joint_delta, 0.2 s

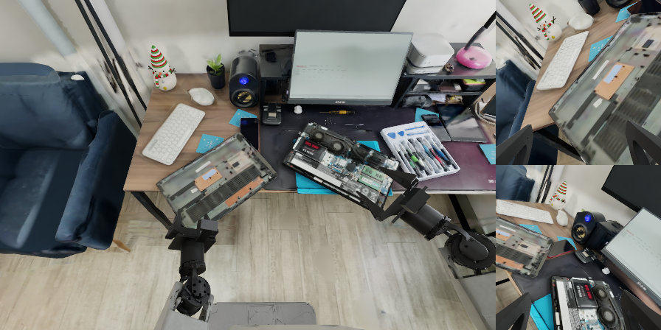R joints 35 -31 -10 126 -5 4 29, 418 -232 275, 77 62 -14, 62 -66 42, 74. L joints -39 10 -10 -120 -25 16 -17, 386 217 133, 95 16 -26, -1 -84 -54, 76. Torso joints -205. Camera 161 61 795, 51 0 -86, 0 -100 0

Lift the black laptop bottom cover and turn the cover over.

R490454486491490550552498 L489508480524443497464500
